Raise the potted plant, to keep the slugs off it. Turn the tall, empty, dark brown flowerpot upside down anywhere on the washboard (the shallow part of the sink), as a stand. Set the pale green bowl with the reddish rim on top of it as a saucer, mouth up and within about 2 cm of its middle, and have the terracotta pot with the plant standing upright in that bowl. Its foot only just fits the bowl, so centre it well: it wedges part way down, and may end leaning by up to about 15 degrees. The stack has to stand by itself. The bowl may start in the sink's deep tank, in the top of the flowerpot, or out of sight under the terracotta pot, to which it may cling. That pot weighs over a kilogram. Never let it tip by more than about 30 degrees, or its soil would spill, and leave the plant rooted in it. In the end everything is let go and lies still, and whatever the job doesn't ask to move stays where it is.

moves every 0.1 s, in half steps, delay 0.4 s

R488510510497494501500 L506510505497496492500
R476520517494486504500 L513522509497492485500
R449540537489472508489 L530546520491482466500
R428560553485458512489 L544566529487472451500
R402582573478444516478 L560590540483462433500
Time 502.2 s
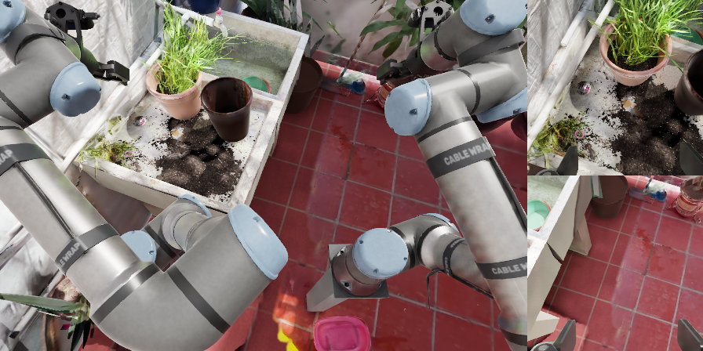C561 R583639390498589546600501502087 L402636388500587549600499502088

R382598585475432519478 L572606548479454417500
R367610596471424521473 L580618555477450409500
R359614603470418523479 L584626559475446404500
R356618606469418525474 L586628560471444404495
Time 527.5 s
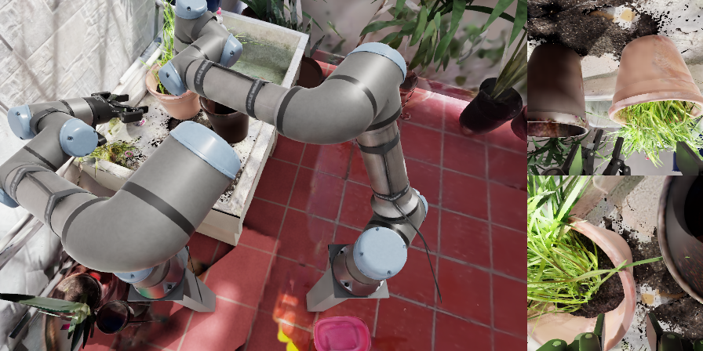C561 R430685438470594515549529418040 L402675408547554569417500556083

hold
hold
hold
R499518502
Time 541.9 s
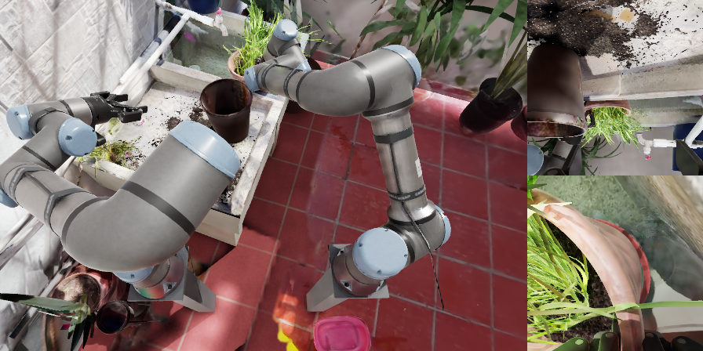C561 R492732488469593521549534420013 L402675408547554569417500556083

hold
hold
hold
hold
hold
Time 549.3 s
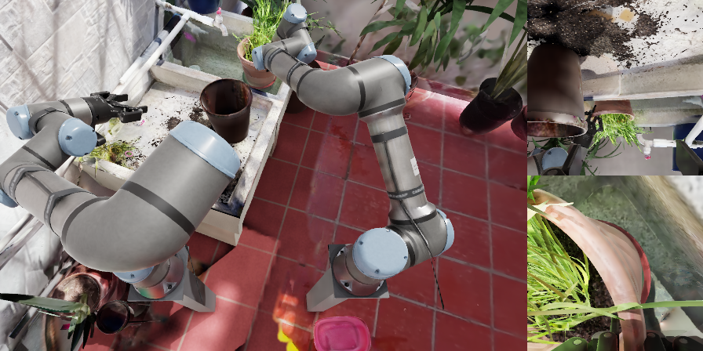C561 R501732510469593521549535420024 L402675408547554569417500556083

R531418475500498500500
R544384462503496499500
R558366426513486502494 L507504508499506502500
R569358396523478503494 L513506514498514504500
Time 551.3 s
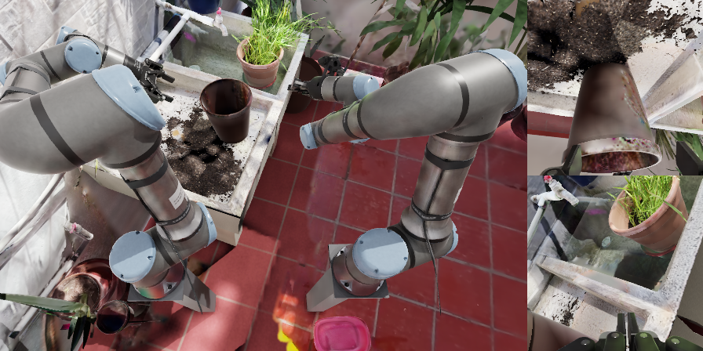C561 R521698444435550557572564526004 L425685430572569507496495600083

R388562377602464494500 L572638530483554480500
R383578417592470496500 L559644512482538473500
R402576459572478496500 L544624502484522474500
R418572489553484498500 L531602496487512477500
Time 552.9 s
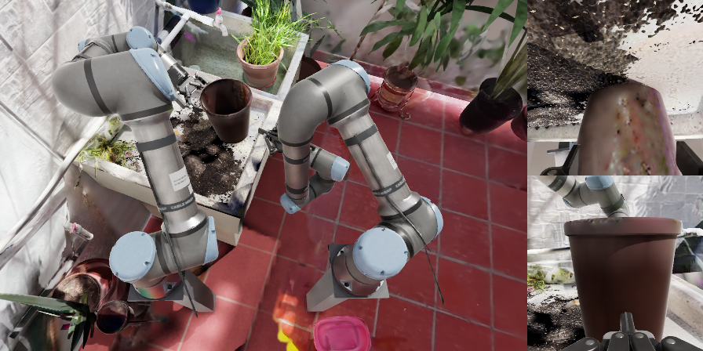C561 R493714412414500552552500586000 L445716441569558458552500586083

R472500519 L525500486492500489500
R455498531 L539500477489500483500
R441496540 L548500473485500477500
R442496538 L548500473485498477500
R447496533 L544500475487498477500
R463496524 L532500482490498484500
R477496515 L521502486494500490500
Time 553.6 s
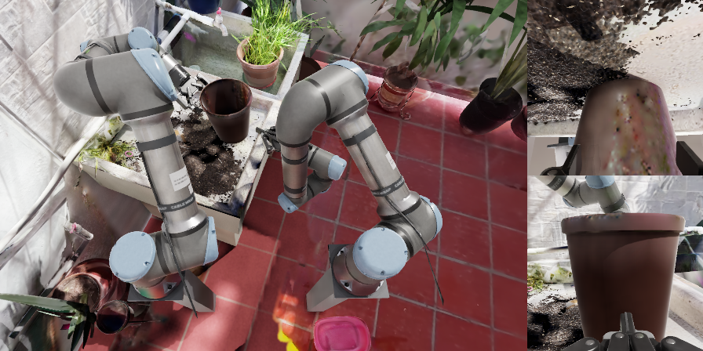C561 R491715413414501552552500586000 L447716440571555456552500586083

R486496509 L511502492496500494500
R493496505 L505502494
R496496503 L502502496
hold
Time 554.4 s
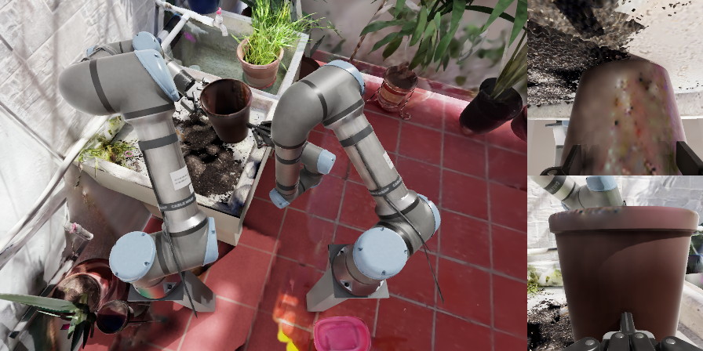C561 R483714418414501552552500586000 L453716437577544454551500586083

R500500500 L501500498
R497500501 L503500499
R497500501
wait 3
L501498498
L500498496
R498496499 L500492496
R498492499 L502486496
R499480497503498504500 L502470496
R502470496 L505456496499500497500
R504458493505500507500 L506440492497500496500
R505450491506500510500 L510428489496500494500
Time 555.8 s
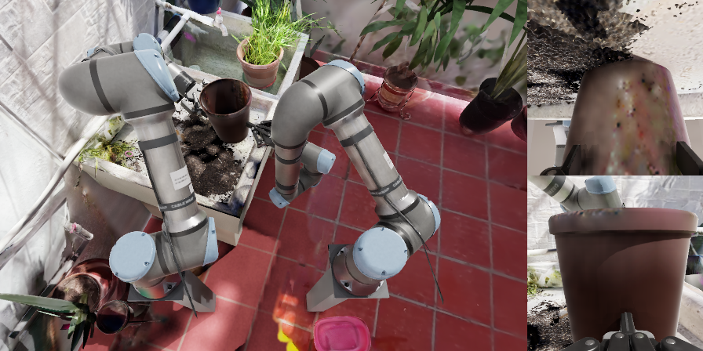C561 R483714419415500552552500585000 L453716436577543454551500586083

R508446488507500513500 L511420488495500493500
R507442486509500514500 L514416485496500491500
R507444486509500514500 L515416483496500491500
R508446484509500514500 L515418483496500491500
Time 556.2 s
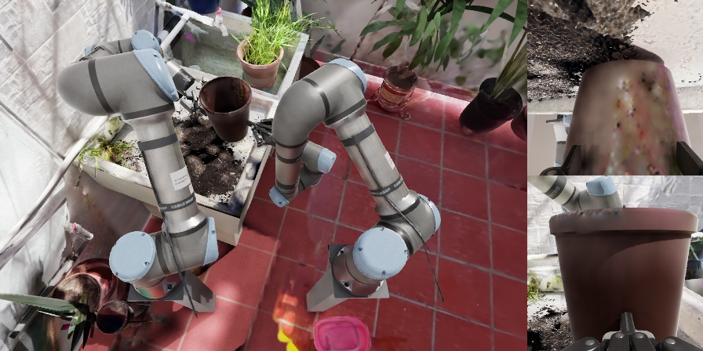C561 R483710418414498551551500586000 L454712435578543453551500586083

R508458484509500514500 L515430483496500491500
R508470484509500514500 L516442481496500491500
R508486484509500514500 L516456481496500491500
R507498486508500515500 L516466481496500491500
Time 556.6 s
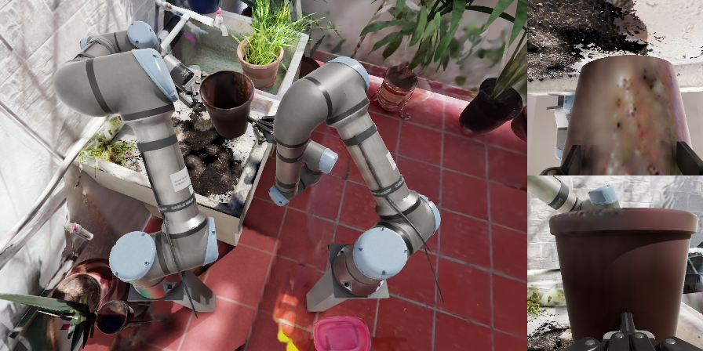C561 R484704417415492551552500586000 L455703434579539453551500586083

R506506488508500515500 L515474483495500493500
R505510489508500515500 L514480485495500493500
R502512492509500514500 L514484487495502493500
R501514494507500513500 L512484490496502491500
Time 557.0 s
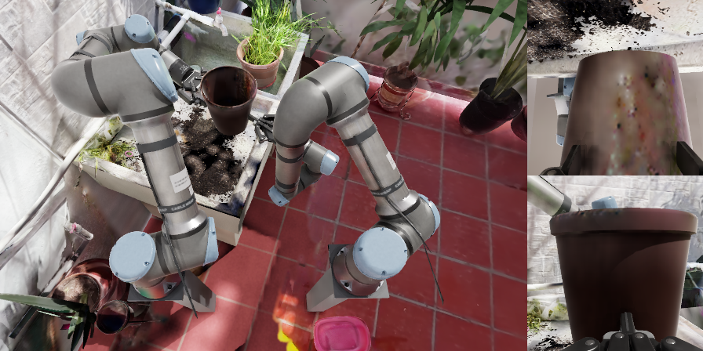C561 R485699415415485551552500586000 L456696431581535452551500586083

R500512496506500510500 L509488491495502493500
R498512499504500509500 L507490495496500494500
R498508499504500506500 L506494496
R497506501 L504496497
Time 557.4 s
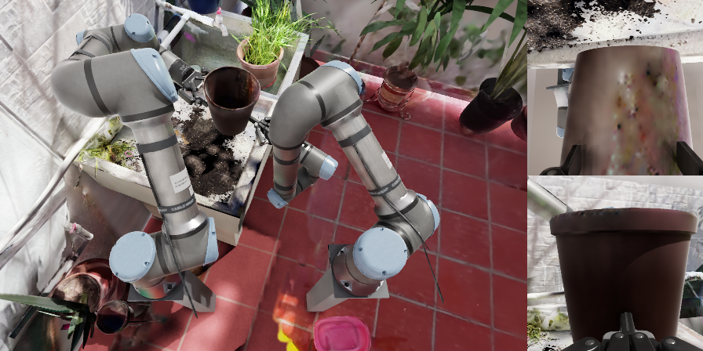C561 R486700413417478550552500586000 L458694430582531451551500586083

R497506501 L503496499
R497504501
R497504501
R497504501
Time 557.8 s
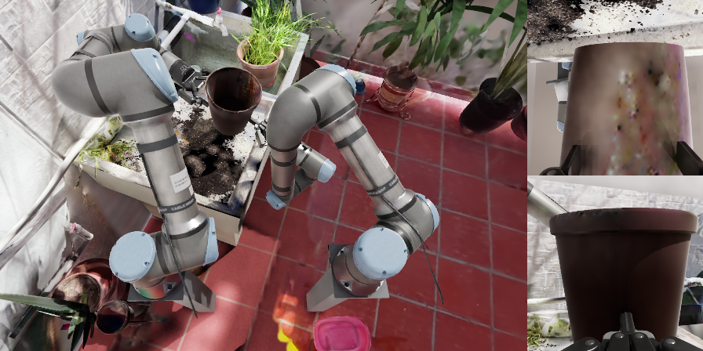C561 R486701413418473550552500586000 L458693429582528451551500586083

R498504499
R498504499
R498504499491496504500 L503500499491498504500
R498504499481494511500 L503500499481496511500
R498504499461486523500 L503500499461488523500
R498504499443480532500 L503498499444482534500
R498504499430476540500 L501498498431478543500
R498504499420472547500 L503498499422474547500
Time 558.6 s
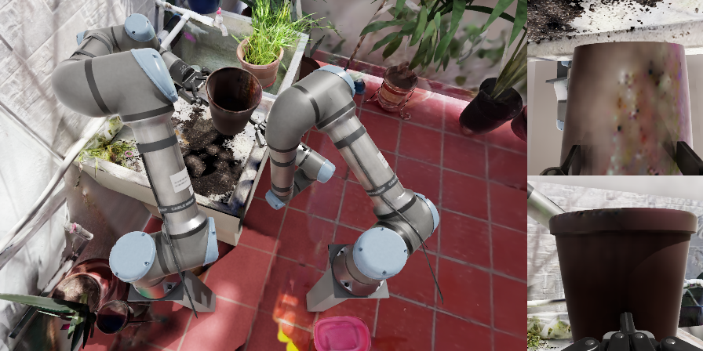C561 R486701413418472550552501586000 L459693429583528451551501586083

R498502499429476542500 L503498499429476542500
R500502500439480536500 L503498499439480536500
R500502500458486525500 L503498499458486525500
R498502499474490516500 L502498501474492516500
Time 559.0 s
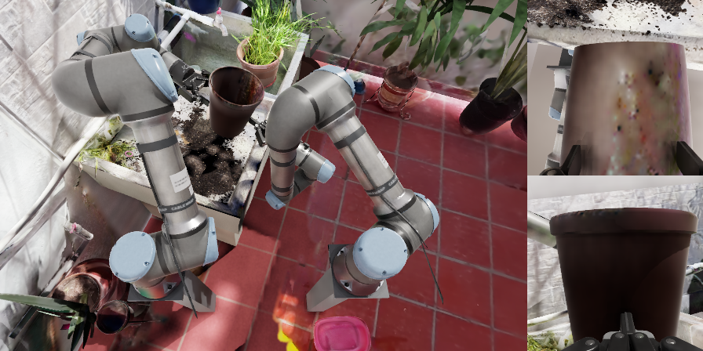C561 R486701413418472550546520587000 L458693429583527451545520587083

R498500499486494509500 L502498501486496509500
R498500499494498504500 L502498501493498505500
hold
hold
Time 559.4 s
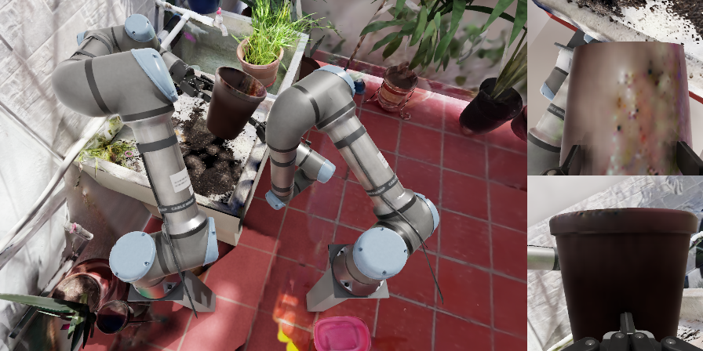C561 R486701413418472550532551580000 L458693429583527451531551580083

hold
hold
R498502499491496504500 L502498501493498505500
R498502499484494510500 L504496502486496511500
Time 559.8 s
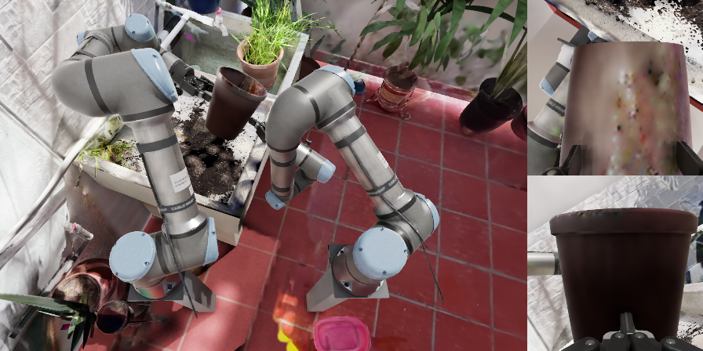C561 R486701413418472550528556578000 L458693429583527451528557578083

R498502499461486523500 L504494502463488524500
R498502499441480535500 L504494500443482536500
R498500499422474547500 L504494500422474547500
R498500499409468554500 L504494500409470554500
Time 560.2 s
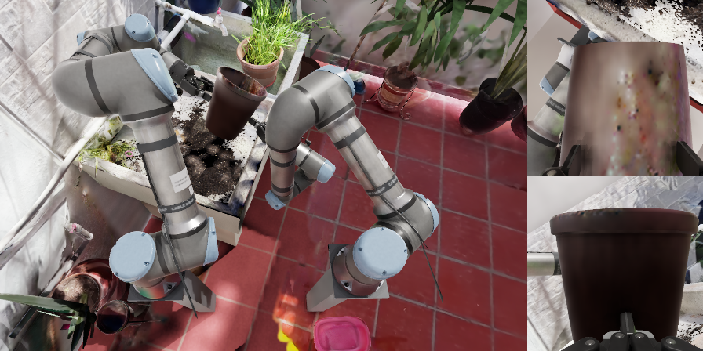C561 R486701413418472550528556578000 L458693429583527451527557577083

R498500499399466561500 L505494503399466561500
R498500499396464563500 L505494503396466563500
R498500499396464561500 L505496503396466563500
R500500500399466561500 L505496503399466561500
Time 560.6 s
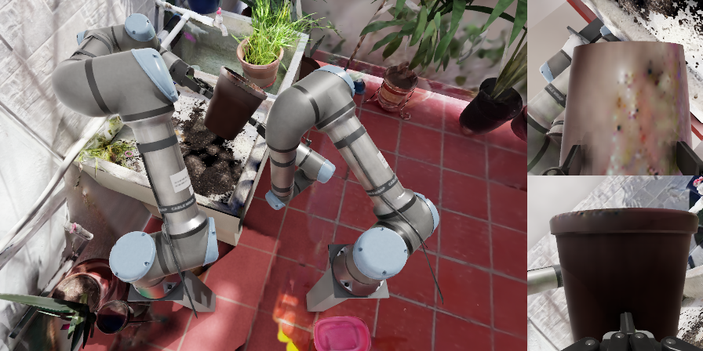C561 R486701413418472550514575565000 L459693429582527450514575564083

R499500502418472550500 L504498502417472552500
R499500502434478540500 L504498502434478540500
R499500502457486527500 L504498502457486527500
R499500502474492516500 L502498501474492516500
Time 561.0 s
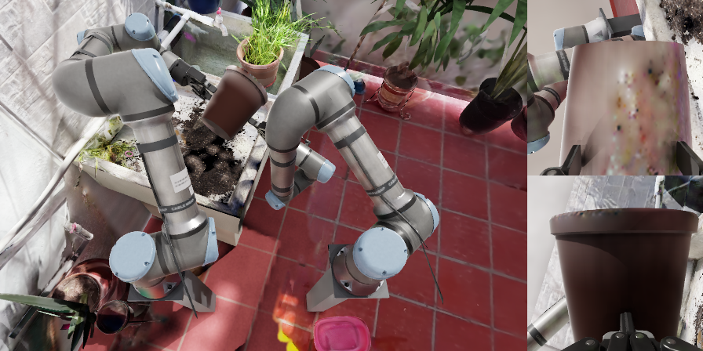C561 R486701413418472550488594533000 L459692429582527450488594532083

R500500500486496509500 L502498501486496509500
R500500500493498505500 L503500499493498505500
hold
hold
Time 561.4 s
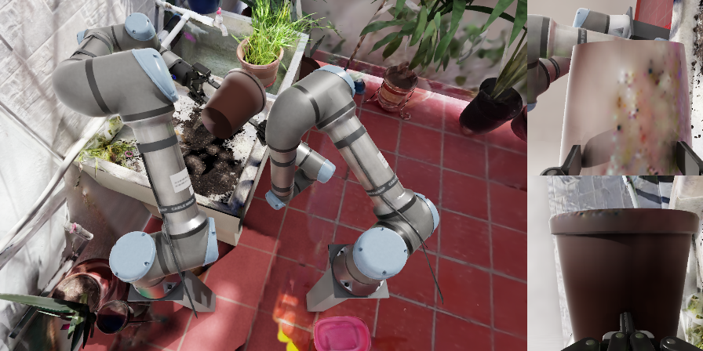C561 R486701413418472549467594498000 L459692429583527451467594497083

hold
hold
hold
hold
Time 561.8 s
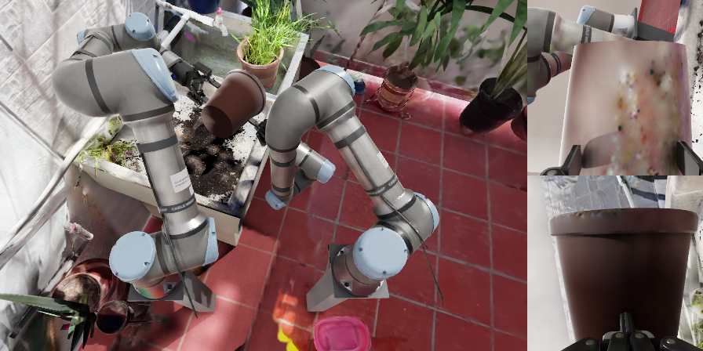C561 R486701413418472550464593492000 L459692429583527451464593491083

R498502499494498504500 L503498499494500504500
R497502501487496507500 L503498499487496507500
R497502501468490518500 L504498502469490520500
R497502501451484529500 L504498502451486529500
R497502501432476541500 L504498502432478541500
R497502501416472549500 L504500502418474550500
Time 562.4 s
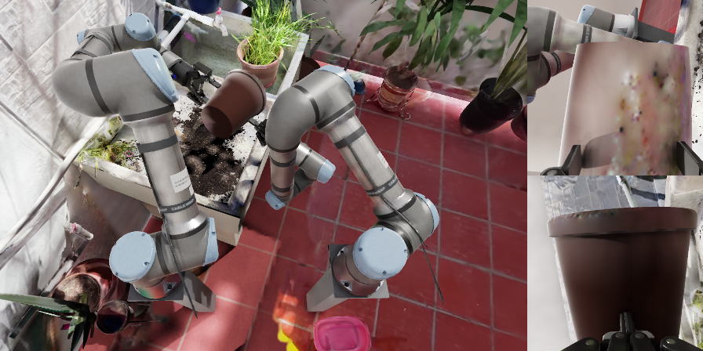C561 R486701413418472550463592491000 L459692429583527451464593490083

R498504499406468555500 L504502502406470555500
R498506499402466560500 L504506502402468560500
R498512499399466561500 L504512502398466562500
R500518500398466562500 L504520502396466563500
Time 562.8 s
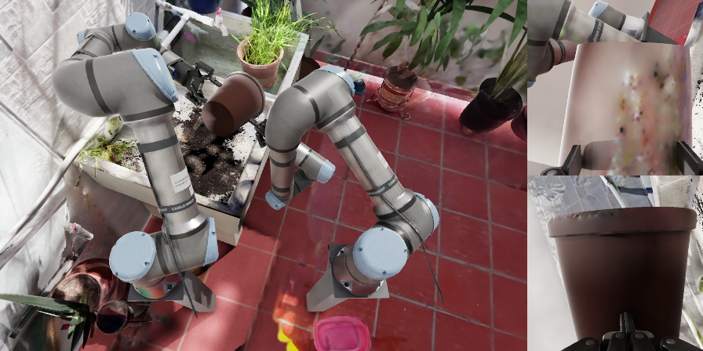C561 R486701413418472550455585473000 L459692430583527451455585472083

R500530500403468558500 L504530502402468560500
R500538500408468556500 L504540502406470555500
R500546500425474545500 L503546499425476545500
R498550499441480535500 L503550499441482535500
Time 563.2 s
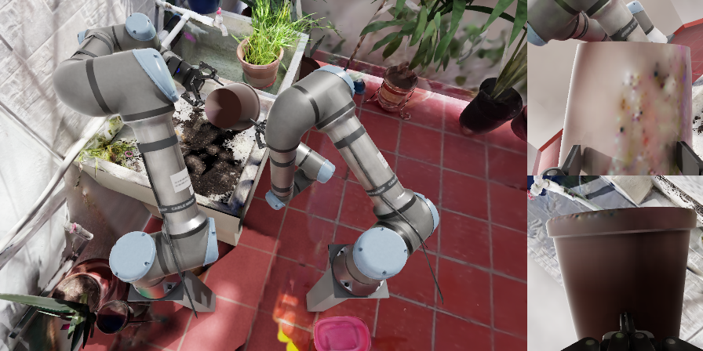C561 R486701413418472550444559441000 L459692430583527450445559441083

R498550499461486523500 L503548499463488524500
R498546499477492513500 L503544499477492513500
R500538500487496507500 L503536499489496508500
R500532500495498502500 L503530499494498504500
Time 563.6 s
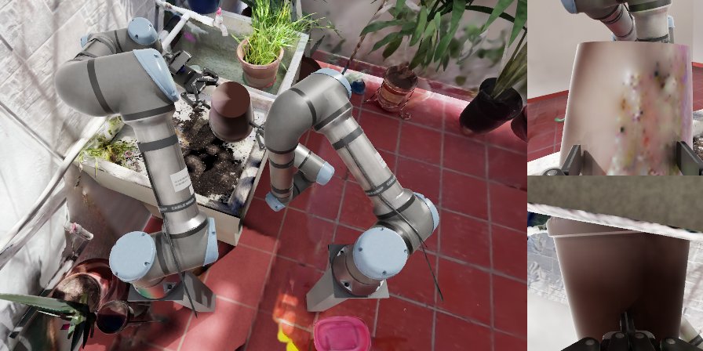C561 R486704413418472550445516418000 L459696430582527450445516418083

R500524500 L503520499
R499516502 L503514499
R499512502 L503508499
R499508502 L503504499
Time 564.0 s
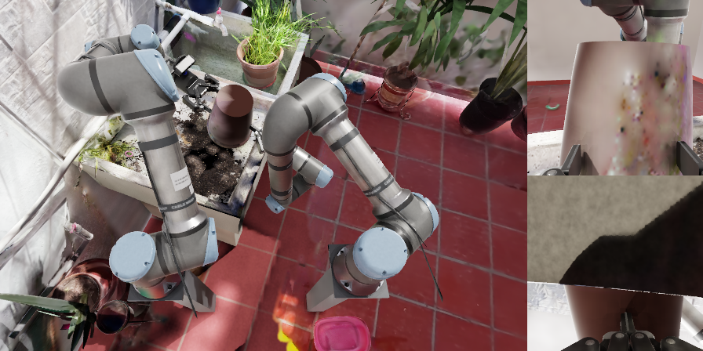C561 R486710413418472550448498414000 L459702430582527450449499414083

R497506501
R498504499
hold
hold
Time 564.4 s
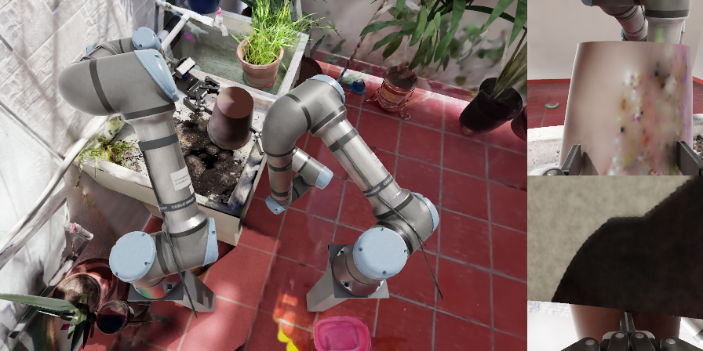C561 R486712413418473550449498414000 L459704430583527450449497414083

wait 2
R504502497 L499502502501500503500
R507502495 L495502504
R514500491 L489502508505500507500
R520496488 L483500511507500513500
R525486486497500496500 L477496515511500517500
R528476485496500494500 L473490518514500521500
R528456485492500489500 L470478518516500526500
R528440485490500484500 L468468519518500530500
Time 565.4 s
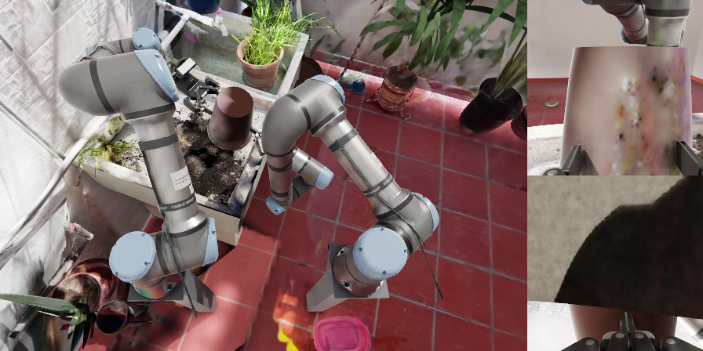C561 R486713413418473550449498414000 L459705430582528451449497414083

R525418486488500480500 L468446519520500535500
R524400488485500477500 L468426519523500539500
R533414519491496457514 L467410517518492530500
R543432551497492440506 L465398511513484523500
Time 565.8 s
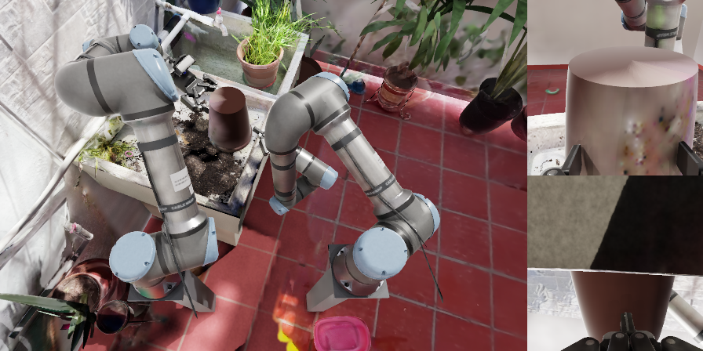C561 R489710411417474550449498414000 L457705432580535452449497414083

R555452586503486420515 L459382501509468514500
R549470579503486432515 L463406497505470507500
R556476592505484424508 L459396488504460502500
R547482571503486441505 L470424489502468501500
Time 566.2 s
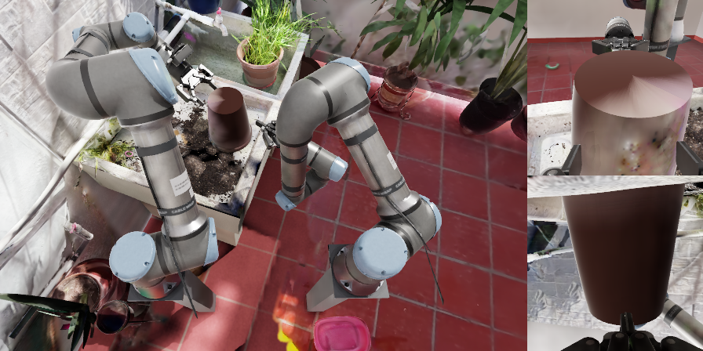C561 R492700410415484551449498414000 L453698434574550455450497414083

R550482586505484433513 L465418473503456499500
R541484568504486444509 L473440477502464501500
R548484586505484433509 L467430463503452499500
R541486568504486444509 L475448469502462501500
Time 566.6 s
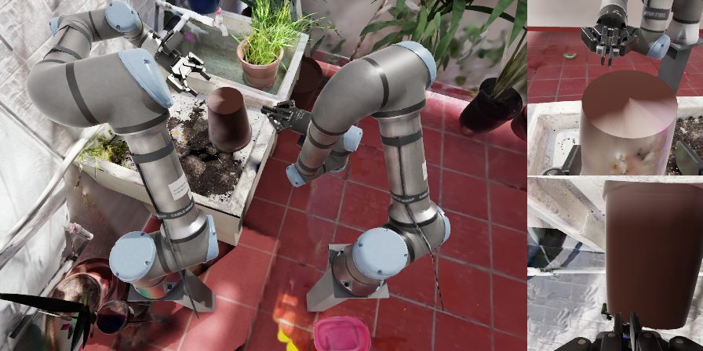C561 R498695421412513546456515412013 L448685434577555467462497408083

R545490597505484428511 L473446452503450499500
R550494622505480415507 L469446437503442499500
R544508660508478401513 L467446420503430499500
R539520686509474390513 L464446407503422499500
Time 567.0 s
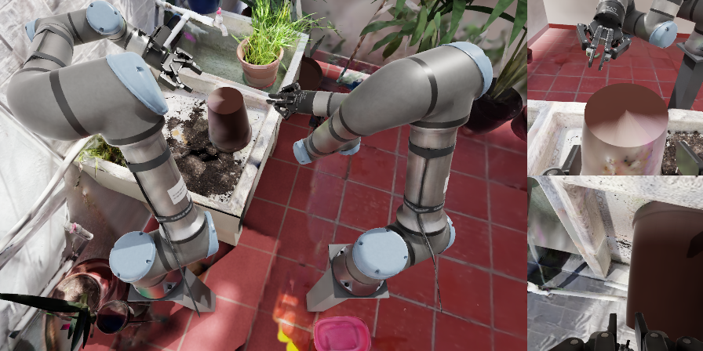C561 R502693429415532542465525410019 L445678431581555478475498403083

R525538704509474390512 L464448400503418499500
R509552714508474392509 L463448398503414499500
R491572714506476402506 L464452400503416499500
R475584714505478411500 L464454403503418499500
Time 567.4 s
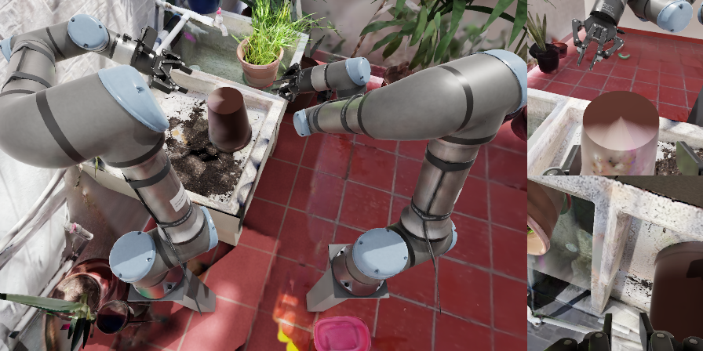C561 R507692445429560537483538409029 L441670424584555500500499400083

R465588700505482424500 L468460414503428499500
R459590686504484435500 L472464423503436499500
R463578650504488448500 L477472439501450498500
R468566619502490461500 L482478452501462498500
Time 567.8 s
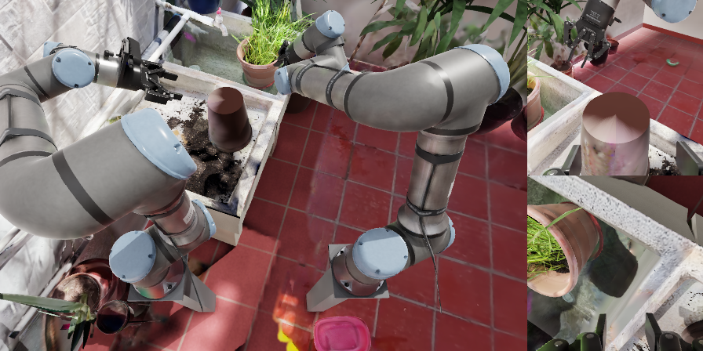C561 R509698471458584535511543410038 L436664411579554529535499406083

R480546578500494473500 L489486469501474498500
R487530547499496484500 L491492482500484500500
R493520526500498491500 L496494491500492500500
R496512512 L497496496
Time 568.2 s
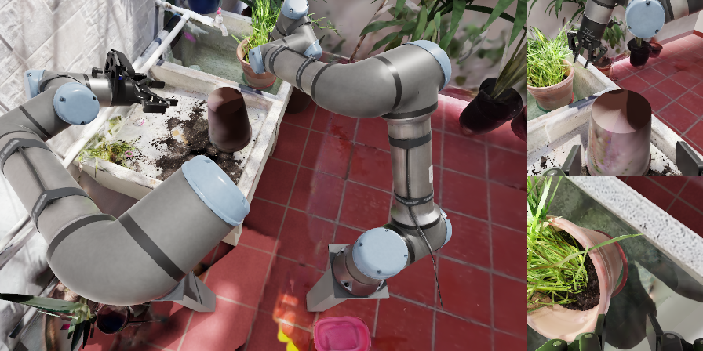C561 R504708493480592534528539412039 L433659402569554549559500419083

R497508505
R499506502
R500506500
R500504500
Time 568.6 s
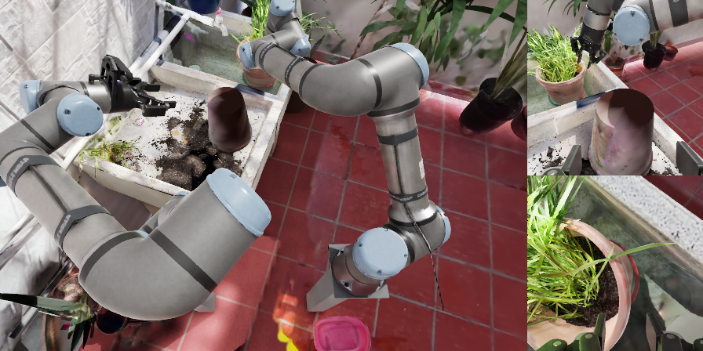C561 R502711501488593534533537413039 L432658399565553555565500424083

hold
hold
hold
hold
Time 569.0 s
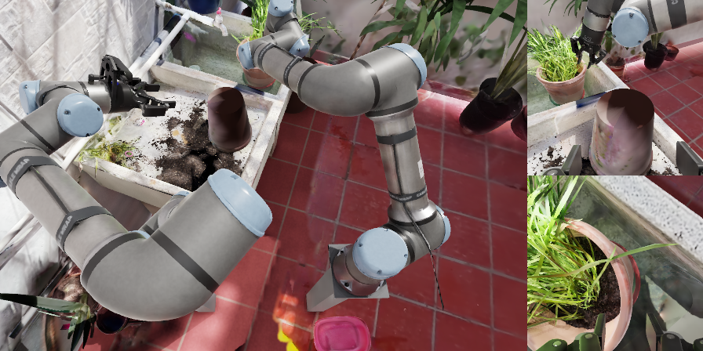C561 R502712501488593535534536413039 L432658399564553555565499424083

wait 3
R501514507
R501530512499500502500
R499564524
R498592535498500504500
R496600538
R493600539
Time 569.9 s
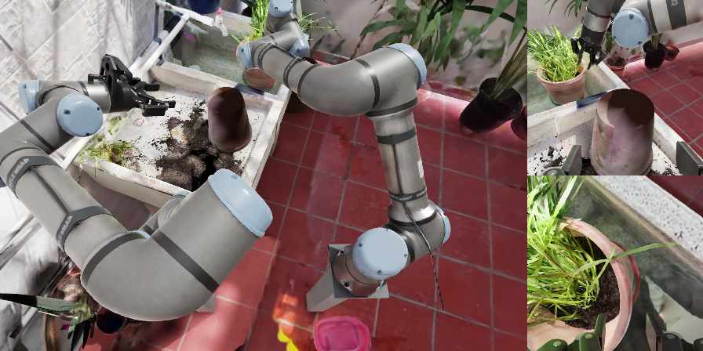C561 R502713501488593534534536413039 L432658399564553555565500424083

R492584532
R493570526
R495548518
R498530513
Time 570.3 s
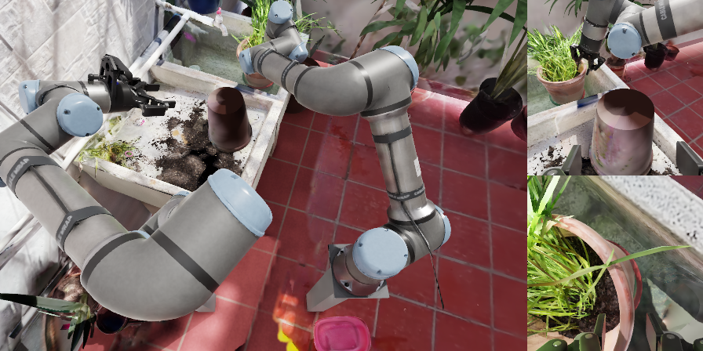C561 R502722504487593534533536413039 L432658399564553555565500424083

R501516507499500502460
R502508505499500502460
R503504504500500500460
R501504503
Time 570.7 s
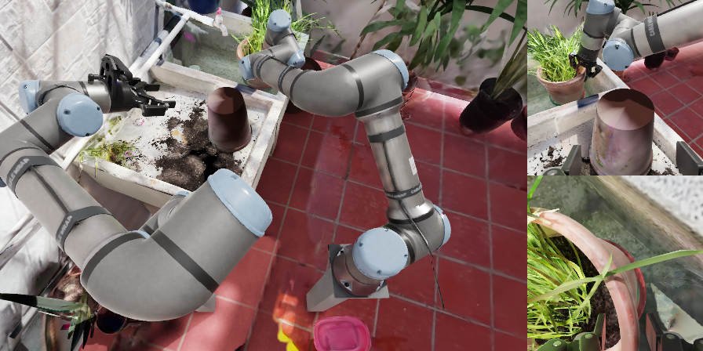C561 R501730508487593534533536413039 L432658399564553555565500424083

R502502501500500500469
R502502501500500500484
R502502501500500500484
R502500501500500500484
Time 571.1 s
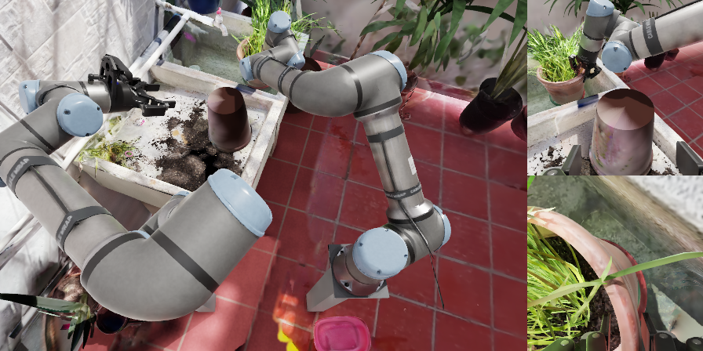C561 R500732508486593533533536413023 L432658399564553555565500424083

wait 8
R500494500
R500488500502500501490
R500476500504500502490
R500464500
R500460500505500503490
R500458500506500501490
R500466500
R499472502
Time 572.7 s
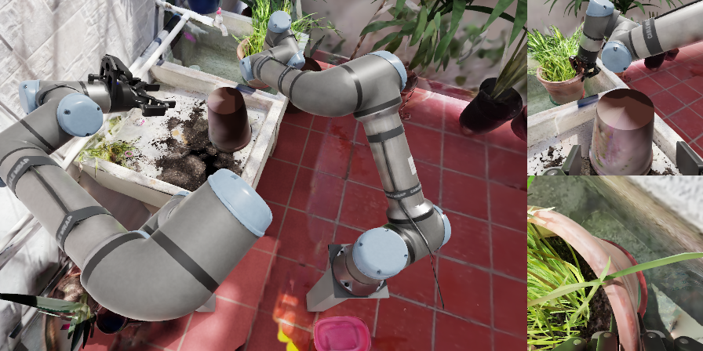C561 R501732508486593534533536413016 L432658399564553555565500424083

R499478502
R497482501
R496484503
R497490501
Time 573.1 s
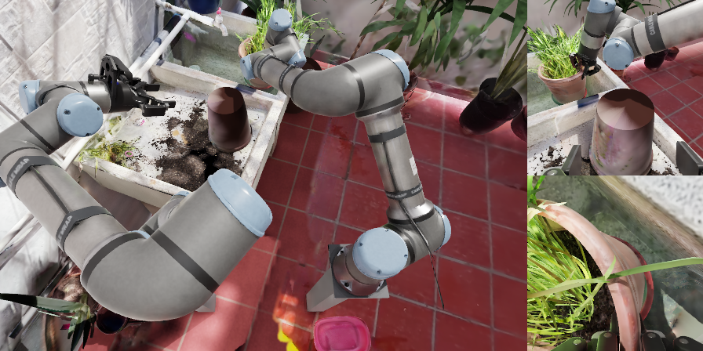C561 R501729508486593535533538413016 L432658399564553555565500424083

R497494501
hold
hold
hold
